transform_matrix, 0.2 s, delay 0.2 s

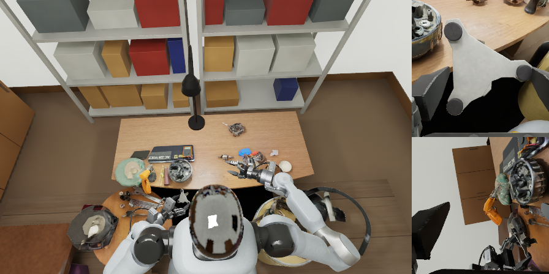R 389 -101 396, 43 87 -24, -18 -18 -97, 92. L 261 135 260, 61 -66 -44, -64 -73 21, 83. Camera -100 24 1556, 50 -2 -86, -5 -100 -1
right matrix: 0.885 -0.184 0.429 0.389 -0.459 -0.177 0.871 -0.101 -0.084 -0.967 -0.241 0.396; gripper: 0.092
left matrix: 0.460 -0.645 0.610 0.261 -0.154 -0.735 -0.660 0.135 0.874 0.210 -0.438 0.260; gripper: 0.083

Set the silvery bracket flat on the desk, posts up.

right matrix: 0.880 -0.276 0.386 0.398 -0.419 -0.071 0.905 -0.077 -0.222 -0.958 -0.178 0.398; gripper: 0.091
left matrix: 0.284 -0.716 0.637 0.323 0.069 -0.648 -0.759 0.057 0.956 0.259 -0.135 0.325; gripper: 0.042
